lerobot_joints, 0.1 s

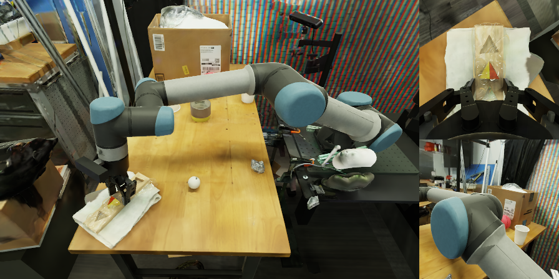R joints -164 -27 29 -101 -82 -44, 820 415 41, 10 17 -98, 87 -48 0, 49. Camera 530 811 627, 4 -75 -66, -100 -4 0
{"j1.pos": -163.7, "j2.pos": -27.2, "j3.pos": 29.3, "j4.pos": -100.5, "j5.pos": -81.9, "j6.pos": -44.2, "grip.pos": 57}

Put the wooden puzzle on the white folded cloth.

{"j1.pos": -163.7, "j2.pos": -27.0, "j3.pos": 29.2, "j4.pos": -100.7, "j5.pos": -81.9, "j6.pos": -44.1, "grip.pos": 10}
